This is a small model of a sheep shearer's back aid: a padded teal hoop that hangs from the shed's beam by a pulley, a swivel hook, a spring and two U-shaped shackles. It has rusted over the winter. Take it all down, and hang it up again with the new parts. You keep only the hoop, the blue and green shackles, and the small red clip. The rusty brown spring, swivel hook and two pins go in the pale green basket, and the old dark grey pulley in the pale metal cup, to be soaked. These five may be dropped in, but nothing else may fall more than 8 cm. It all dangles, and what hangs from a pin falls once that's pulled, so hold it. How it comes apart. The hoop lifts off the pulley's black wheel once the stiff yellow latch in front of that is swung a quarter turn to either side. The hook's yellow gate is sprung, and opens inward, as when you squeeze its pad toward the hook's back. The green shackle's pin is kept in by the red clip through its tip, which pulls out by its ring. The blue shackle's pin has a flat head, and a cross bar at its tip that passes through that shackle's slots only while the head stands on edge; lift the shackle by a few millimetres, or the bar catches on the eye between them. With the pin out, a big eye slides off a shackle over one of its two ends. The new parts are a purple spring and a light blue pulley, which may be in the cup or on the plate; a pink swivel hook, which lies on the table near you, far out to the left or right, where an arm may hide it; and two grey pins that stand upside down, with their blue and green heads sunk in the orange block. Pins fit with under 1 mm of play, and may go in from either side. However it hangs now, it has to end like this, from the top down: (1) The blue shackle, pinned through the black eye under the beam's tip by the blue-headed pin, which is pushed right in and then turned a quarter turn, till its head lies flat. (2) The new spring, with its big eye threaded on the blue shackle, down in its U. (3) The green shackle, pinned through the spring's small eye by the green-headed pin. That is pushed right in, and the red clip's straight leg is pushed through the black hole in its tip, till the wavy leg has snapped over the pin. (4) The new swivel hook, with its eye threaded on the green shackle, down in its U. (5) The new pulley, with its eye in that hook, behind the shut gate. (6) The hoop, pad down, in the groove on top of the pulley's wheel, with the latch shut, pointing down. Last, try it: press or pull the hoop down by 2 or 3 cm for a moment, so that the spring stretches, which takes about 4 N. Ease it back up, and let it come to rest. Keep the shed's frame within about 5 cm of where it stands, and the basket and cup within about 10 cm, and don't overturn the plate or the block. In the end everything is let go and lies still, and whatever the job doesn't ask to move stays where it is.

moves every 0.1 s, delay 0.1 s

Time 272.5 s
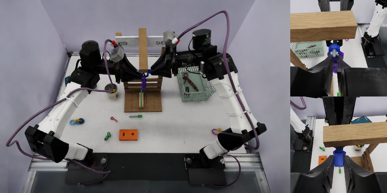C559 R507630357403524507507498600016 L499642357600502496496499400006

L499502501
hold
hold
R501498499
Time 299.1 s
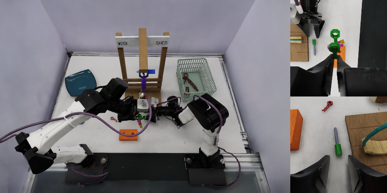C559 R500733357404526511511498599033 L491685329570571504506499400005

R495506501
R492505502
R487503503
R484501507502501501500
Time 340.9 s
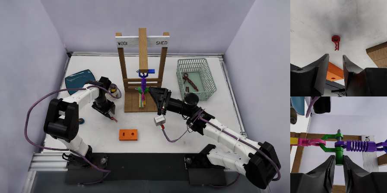C559 R505667353406500533498400494014 L452734353499600498555502583025

L500500502501501499506
L500501502501501499506
L499503503501501499505
L498505503
L497509503501502499500
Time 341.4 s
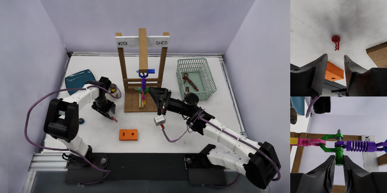C559 R505667353406500533498400494014 L452734353499600498555502583031

L497512503
L498517502
L498521500
L497524496
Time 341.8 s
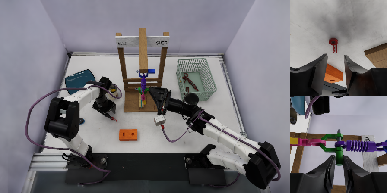C559 R505667353406500533498400494014 L452736355499600499557501582031

L497523496
L497520497
L497517497
L497514497
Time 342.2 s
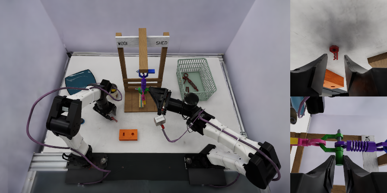C559 R505667353406500533498400494014 L452741354499600499557501582031

L497512496499500500500
L497510497
L497508496
L497507496
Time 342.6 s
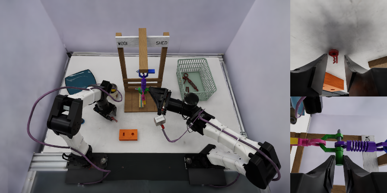C559 R505667353406500533498400494014 L452743354499600498557502582031

L497505497
L497505497
L497505497
L497503497
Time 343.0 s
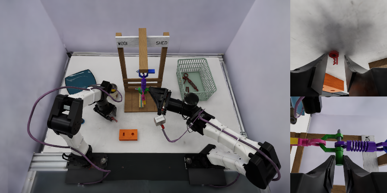C559 R505667353406500533498400494014 L452744354499600498556502583031

L499501498
hold
hold
hold
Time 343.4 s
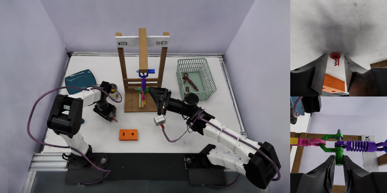C559 R505667353406500533498400494014 L452744353499600498557502582031

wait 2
L500501499500500500468
L500501499500500500468
L499501497499500501479
L498500495498500501483
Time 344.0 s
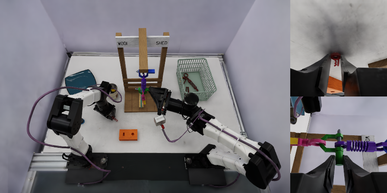C559 R505667353406500533498400494014 L452744354500600500557500582017

L498501495498500501483
L498500495498500501483
L498501496
L498501496
L498500496
L498499495
L499495495498501500490
L500491496
L505483499500505496490
L510475504504507492490
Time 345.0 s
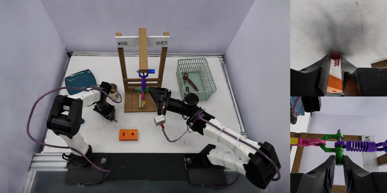C559 R505667353406500533498400494014 L451744351499600496557504582017

L520464514511511484490
L527454523517514478490
L535446528522519471490
L540442531525523467490
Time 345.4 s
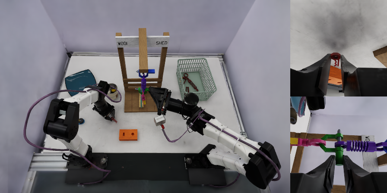C559 R505667353406500533498400494014 L454737351510599502565492575017

L544438533530527465490
L547434537535529463490
L547428538540530463490
L546423537543531463490
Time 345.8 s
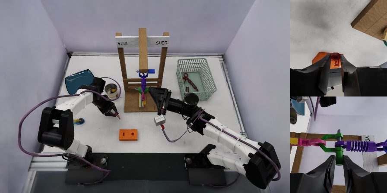C559 R505667353406500533498400494014 L463725355539591515573460556017

L543419534546531465490
L541416530548532466490
L537413526550532469490
L534411522552532470490
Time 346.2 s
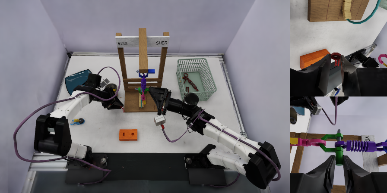C559 R505667353406500533498400494014 L471711361566570528567429520017

L530409518554532473490
L527407514556532475490
L524406510558531477490
L521404507560531479490
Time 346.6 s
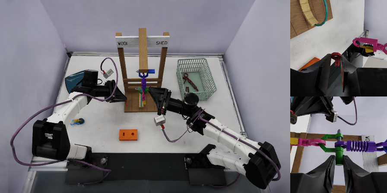C559 R505667353406500533498400494014 L478696363584544530551417478017

L517404503563530481490
L514405499564529483490
L512409493564528485490
L511412489565528487490
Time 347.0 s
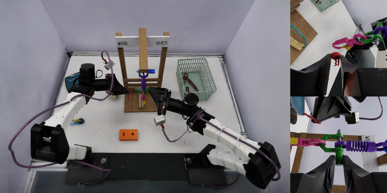C559 R505667353406500533498400494014 L482680365595520525532430436017

L511418486562526489490
L511424484559524491490
L513434483552521493490
L515442482547518494490
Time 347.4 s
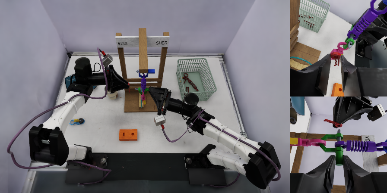C559 R505667353406500533498400494014 L483666364599505514515462409017

L519452482538515495490
L520459483532513495490
L518464486525510496490
L516467489521508496490
